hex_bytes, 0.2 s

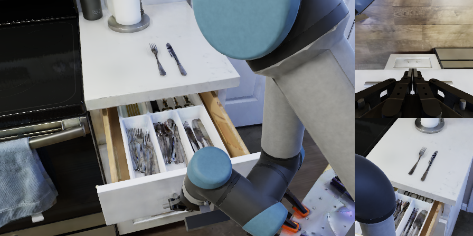R 35 719 471, -8 94 33, -97 0 -24, 1. Camera 584, 0 66 75, 100 0 0

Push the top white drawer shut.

7847FE82D800800800FFF
